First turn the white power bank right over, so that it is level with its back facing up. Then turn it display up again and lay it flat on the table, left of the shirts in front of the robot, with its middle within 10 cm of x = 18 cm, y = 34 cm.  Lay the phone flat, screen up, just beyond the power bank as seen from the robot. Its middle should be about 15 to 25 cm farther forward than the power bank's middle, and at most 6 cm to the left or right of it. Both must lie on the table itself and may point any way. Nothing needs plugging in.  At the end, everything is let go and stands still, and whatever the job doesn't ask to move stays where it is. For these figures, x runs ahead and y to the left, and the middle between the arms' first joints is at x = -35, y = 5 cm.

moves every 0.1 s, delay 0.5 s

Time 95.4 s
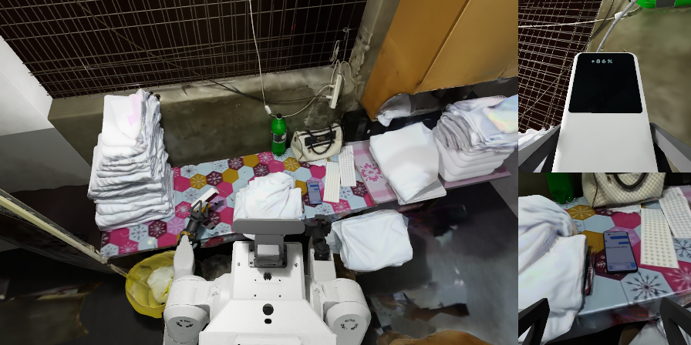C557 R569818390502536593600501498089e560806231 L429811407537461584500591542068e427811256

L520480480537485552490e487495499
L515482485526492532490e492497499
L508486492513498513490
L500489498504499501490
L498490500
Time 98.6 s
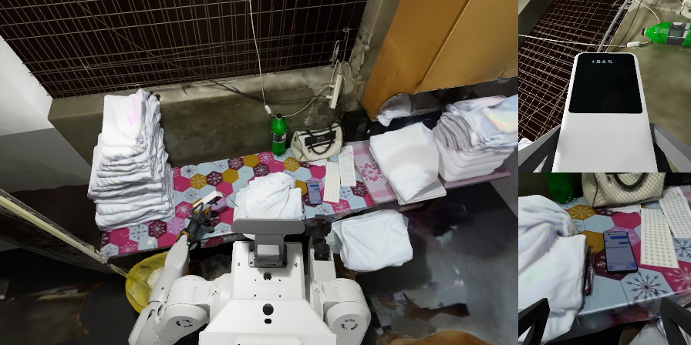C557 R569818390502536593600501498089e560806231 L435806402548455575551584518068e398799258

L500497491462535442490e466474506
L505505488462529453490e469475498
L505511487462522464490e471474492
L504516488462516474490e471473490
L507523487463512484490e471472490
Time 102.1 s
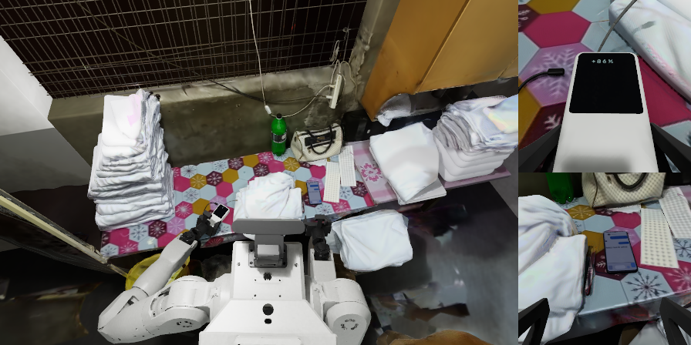C557 R569818390502536593600501498089e560806231 L441849401549548573583500445068e376783267

L500500500500500500517
hold
hold
hold
hold
L498488497
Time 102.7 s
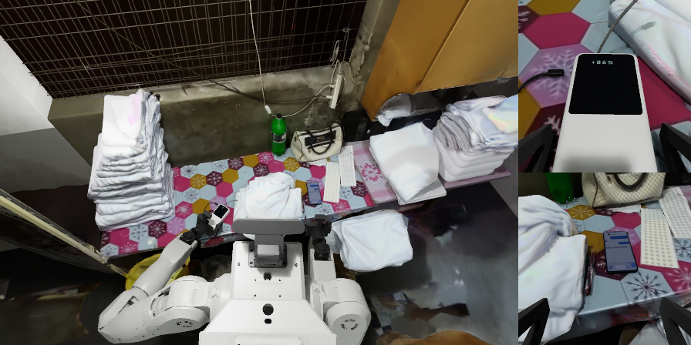C557 R569818390502536593600501498089e560806231 L441849401549548573583500445089e376783267

L496476495
L492467487501496500500
L490479489500495501500
L492483481499494500500
L496491485499496500500
L493488482501493499500
L495490486501494499500
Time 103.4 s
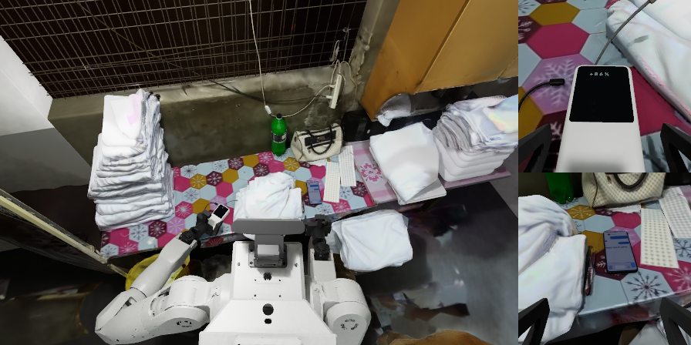C557 R569818390502536593600501498089e560806231 L439840400547546575585500447089e374780264

L490488482500491499500
L495492484500494499500
L492488483501492499500e503494476
L491486480501490499500e505494472
L491492485500492500500
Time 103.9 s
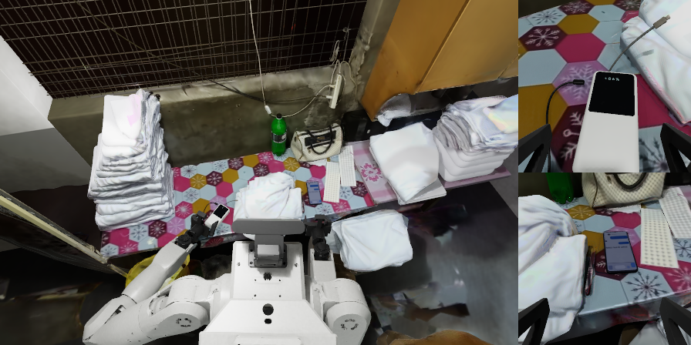C557 R569818390502536593600501498089e560806231 L434832394537545581591500458089e370774256

L504502488
L503503497
L498499502
L498499502
hold
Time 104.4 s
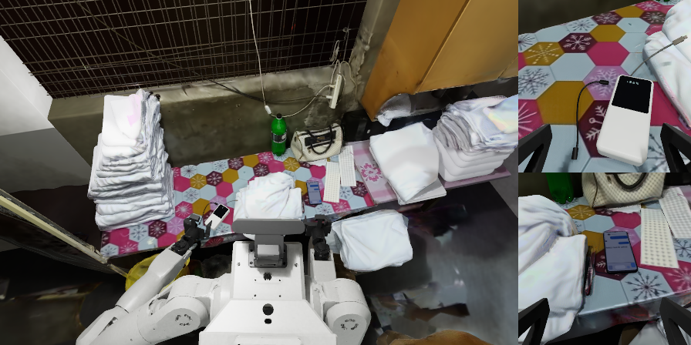C557 R569818390502536593600501498089e560806231 L430825387527543586595501470089e370771248

hold
hold
hold
hold
R502504514496500500500
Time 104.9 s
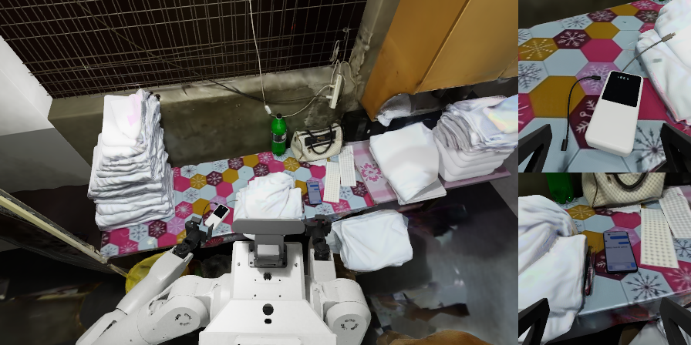C557 R569818390502536593600501498089e560808234 L431826387528543586595500469089e370770246

R504507528493499500500
R506506539492499500500
R507501542494498499500
R507503537493499499500e516512546
R507506536492499499500
R507505537492499499500
R506504537493499500500
R506504537493498500500
R505506537492498500500
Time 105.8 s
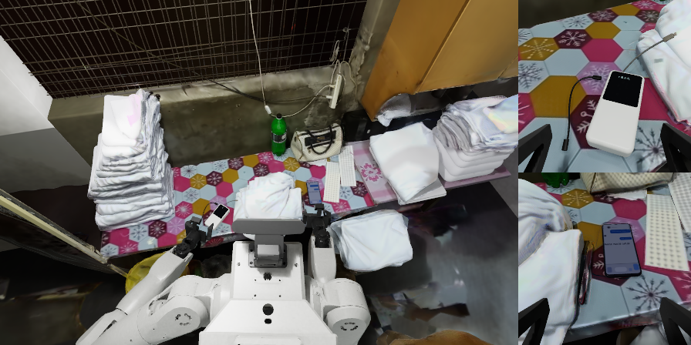C557 R571825406500551586600501499089e564813252 L431826387528543586595500469089e370770246

R506506535493499499500
R506506536493499499500
R504508536492498500500
R506509535493499500500
R513512534493499498500e559483544
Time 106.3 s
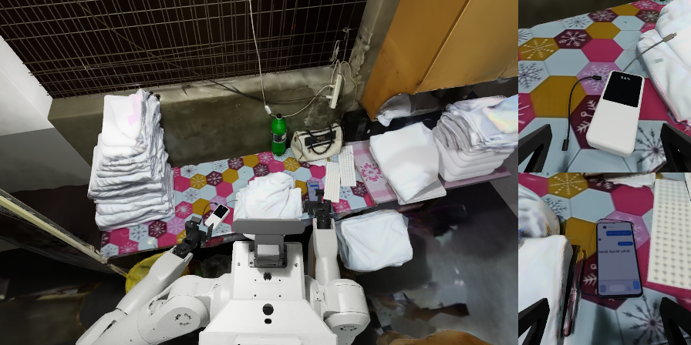C557 R574829420499563578600500501089e570815271 L431826387528543586595500469089e370770246

R518515533492500497500e546482543
R518514530494500497500e530484538
R513506523497500498500
R505506514498500499500
R499510509
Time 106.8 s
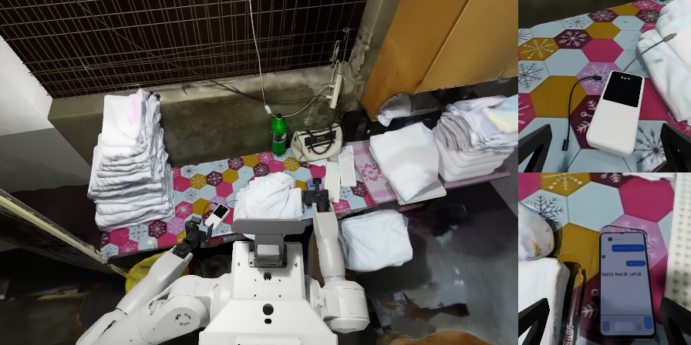C557 R574836437496573568600502504089e581812291 L431826387528543586595500469089e370770246

R498513505498499500500e511494509
R500509505e515493508
R504506505499499500500
R511500509
R506502507500501499500
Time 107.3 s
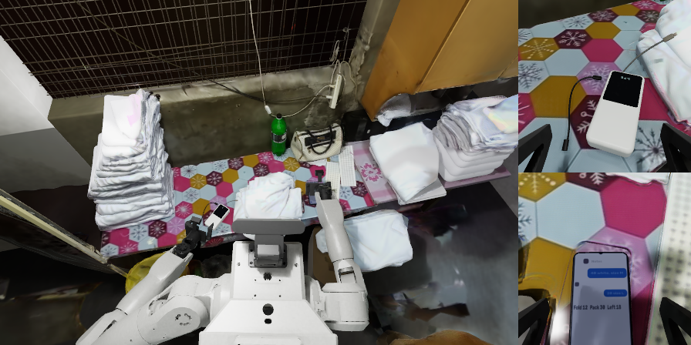C557 R579840446498576565600499504089e591807303 L431826387528543586595500469089e370770246

R502505505e511494508
R499505504499500500500e514493508
R502500503
R510495504
R505496503
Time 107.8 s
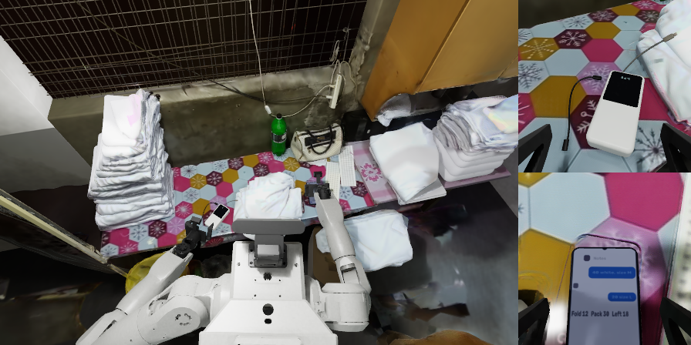C557 R579846447497578563600500504089e595805305 L431826387528543586595500469089e370770246

R501498501
R501498501
R501498501
hold
R500500504
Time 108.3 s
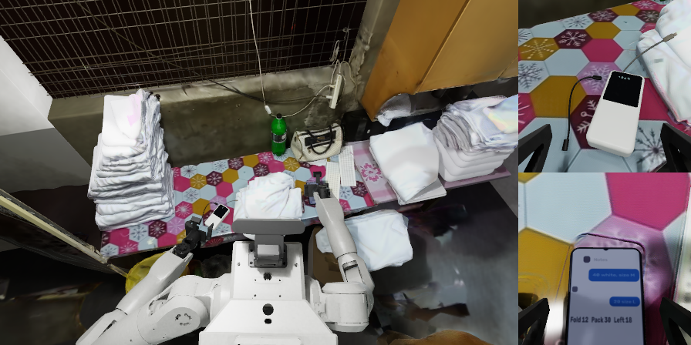C557 R578847447497579562600501505089e597804307 L431826387528543586595500469089e370770246

R500503508
R500505506
R500507502e509494505
R498509499e512494503
R502509499
R509506502
R504504501
R500502500500500500470e508496502
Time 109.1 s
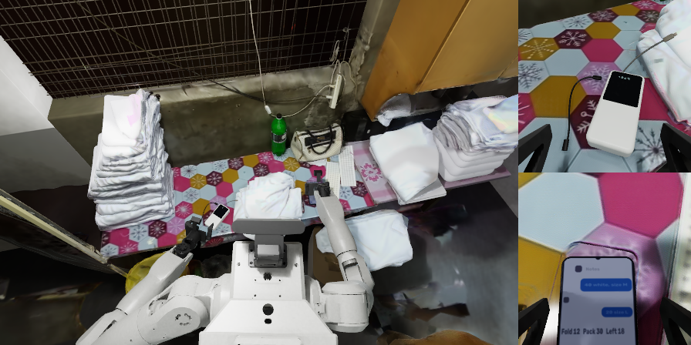C557 R578848450497578563600501504089e598803309 L431826387528543586595500469089e370770246

R499502499500500500470e508496502
R503500500500500500483
R503500500499500500489
R502500500499500500489
R501500500500500500489
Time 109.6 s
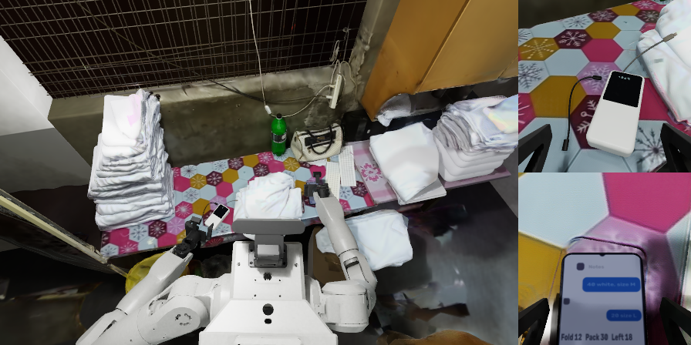C557 R577852449497578562600501504074e601802309 L431826387528543586595500469089e370770246

hold
hold
hold
hold
hold
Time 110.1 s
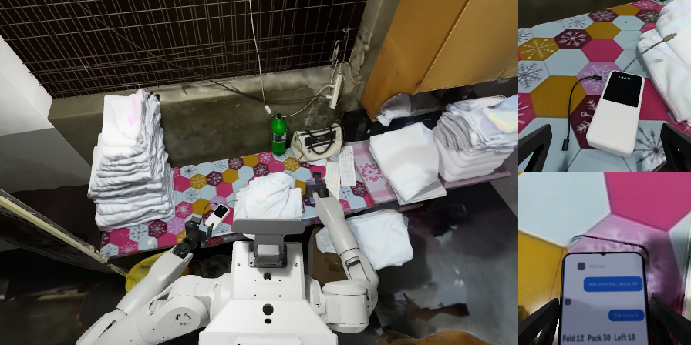C557 R578852449497579562600500504072e602801310 L431826387528543586595500469089e370770246

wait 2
R500483500
R500467500502500500490
R496448502505500500490
R492439503506499500490e515492502
R480441502504497501490e514491507
R475443502504496500490
R466448506505496500490
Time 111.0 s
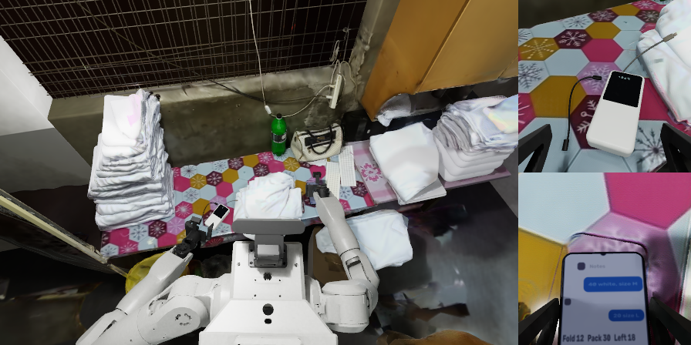C557 R578848448497579561600501504072e603800310 L431826387528543586595500469089e370770246

R451455505504494501490e501490521
R448470503502494501490e503488523
R457475504502494501490
R474476508503497499490
R481484505e503490515
